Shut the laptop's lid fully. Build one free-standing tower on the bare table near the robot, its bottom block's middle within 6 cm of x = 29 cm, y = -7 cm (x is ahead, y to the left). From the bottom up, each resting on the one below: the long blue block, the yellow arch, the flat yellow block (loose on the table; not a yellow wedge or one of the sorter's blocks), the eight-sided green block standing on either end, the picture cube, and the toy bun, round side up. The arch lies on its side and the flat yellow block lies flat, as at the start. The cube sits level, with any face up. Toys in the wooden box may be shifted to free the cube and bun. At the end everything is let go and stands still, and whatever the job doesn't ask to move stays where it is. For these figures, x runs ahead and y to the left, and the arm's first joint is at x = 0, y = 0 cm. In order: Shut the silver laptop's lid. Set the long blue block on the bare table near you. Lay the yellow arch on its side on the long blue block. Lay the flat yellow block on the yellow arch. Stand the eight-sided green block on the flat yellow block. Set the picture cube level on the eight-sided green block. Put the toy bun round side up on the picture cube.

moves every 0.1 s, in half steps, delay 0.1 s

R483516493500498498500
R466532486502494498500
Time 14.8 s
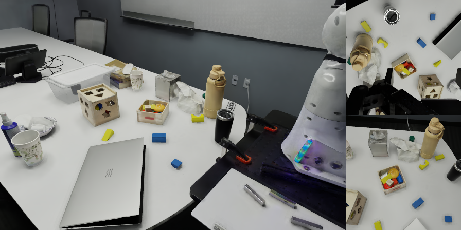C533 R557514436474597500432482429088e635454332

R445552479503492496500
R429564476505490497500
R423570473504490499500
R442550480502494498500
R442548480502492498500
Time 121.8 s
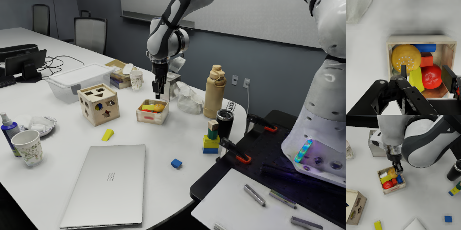C533 R485623485498600500475500403054e551482421

R491552519499494494500
R494544513499496494500
R499540508499496494500
R501540504499496494500
R504540501499496494500
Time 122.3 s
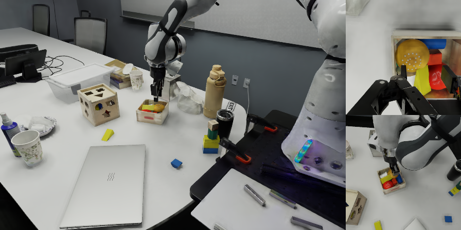C533 R482628488497600500476500403054e549489423

R506542501499498494500
R506538501499498494500
R506532501499498494500
R506526501499498494500
R506522501499498494500
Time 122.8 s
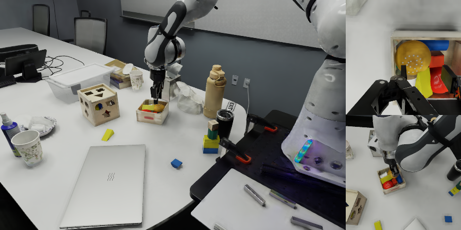C533 R482631488498600500476499403054e549492424

R506520499499498494500
R508520499499498494500
R506520499
R504514499
R502508500
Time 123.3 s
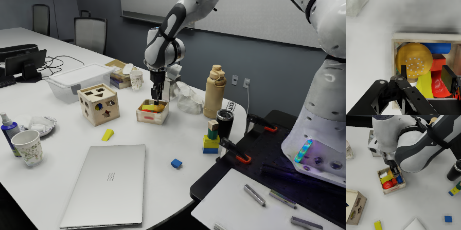C533 R483633488499600500478500402054e548493424

hold
hold
R500496498
R500496498
hold
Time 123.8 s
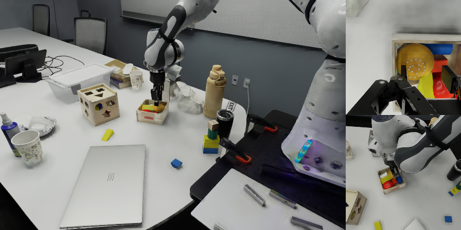C533 R483634488500600500477500403054e548494425

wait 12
R500502500500502500500
R500508502500504500500
R499512504
R499516506
R499522506
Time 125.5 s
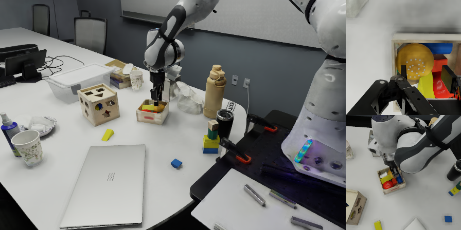C533 R483634488500600500476500403054e548494425

R499526506
R497530506
R495532505
R495534507
R492534509
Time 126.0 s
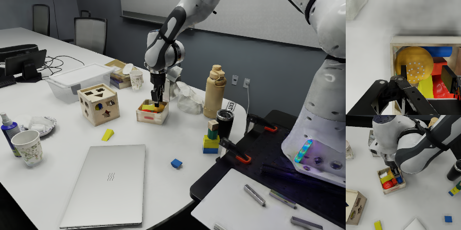C533 R483635487501600499476499403054e548495425

R490534513
R490534515
R487534516
R487536518
R487536518
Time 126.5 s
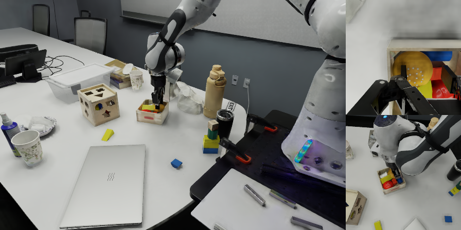C533 R484638486501600498476498403054e548497425

R487536518
R487538518
R487542516
R500500500500500500500
R500500500
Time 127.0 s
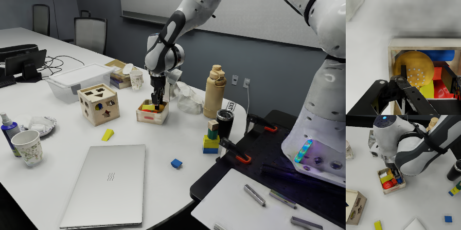C533 R484639487501600498476498403054e548498426

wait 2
R499500494
R498498486
R497498479
R496498475
R495500471
R495500471
R495502469
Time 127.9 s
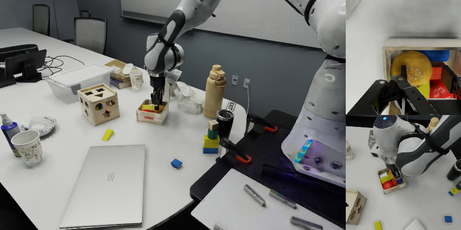C533 R483638485501600497476498403054e547497425

R495502471
R495502479
R496502487
R497502493
R496502497
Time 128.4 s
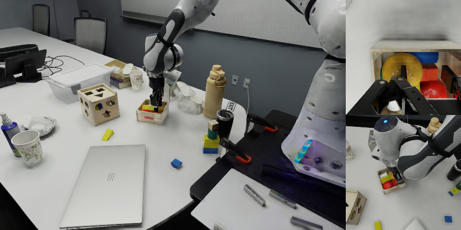C533 R483638481502600496476497403054e547495424

R495504507506502503511
R495504515506502503511
R496504522506502503510
R498504522
R498506522504502501511
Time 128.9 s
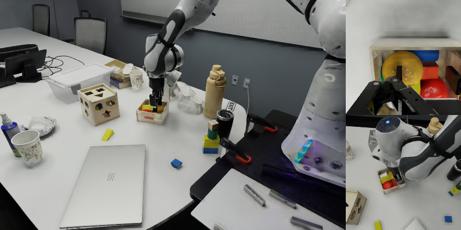C533 R482638482500600498475499403065e547495424

R496508524502500500510
R495508530502500500510
R493508531
R491508529
R492510525
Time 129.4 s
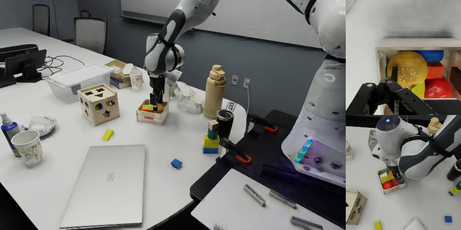C533 R483638483500600499475500403075e547495424

R493512519
R493514519
R493514517
R494512513
R495506507
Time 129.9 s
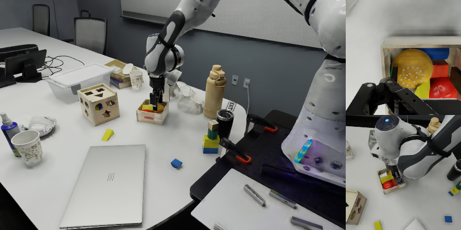C533 R482639485500600500475500403075e547496424

R497500504
hold
R500496498
R501496496
R501498496
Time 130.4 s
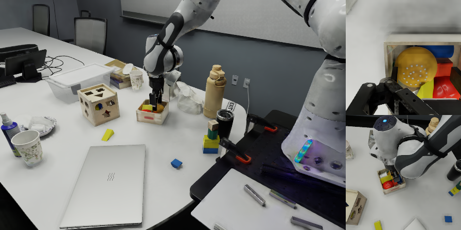C533 R482640487500600500475500403075e546498425

R503498496
R503498496
R503498496
R503498496
R503498496
R503498496
R503498496
R503498496
R503498496
R503498496
R501496496
R500496498
R500496498
R500496498
R498500500
R496506501
R495512503
R495516503
R495522503
R495526503
R493530503
R493534505
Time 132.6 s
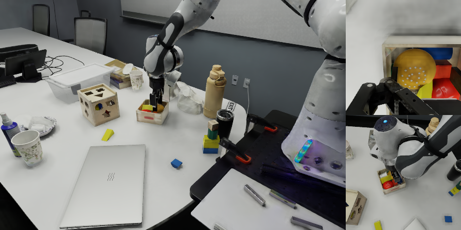C533 R482640486501600499475499403075e546498425

R491534507
R490534511
R488532510
R488532510
R500500500500500500500
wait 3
R499500494
R498500488
R497500481
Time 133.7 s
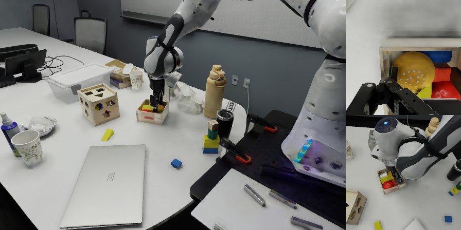C533 R483641485501600499475499403075e546499425

R497500479
R498500477
R498502477
R497502483
R497504491
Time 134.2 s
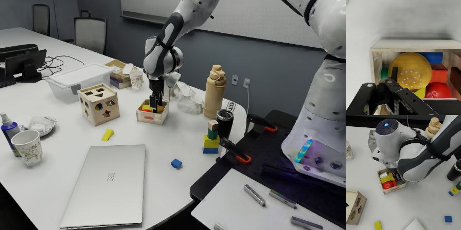C533 R482641481502600498477498403075e546497424

R496504497
R496506499
R494502509504504503500
R493500517506504503500
R494498523506504503500
R494498523506504503500
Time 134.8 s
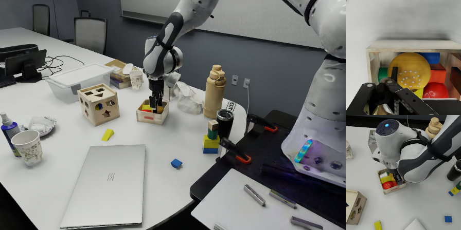C533 R482641481502600498477498403075e546497423

R494496525504504503500
R491496529504504503500
R489494533
R490494535
R491498531
